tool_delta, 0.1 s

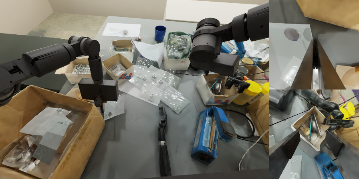R 363 434 398, 54 82 17, 68 -30 -67, 55. L -155 563 290, -3 95 -31, -100 0 8, 0. Base. Head -3 54. Camera 585, 0 81 59, 100 0 0

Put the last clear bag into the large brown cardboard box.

R502502472500501501505 L503482501 E500500
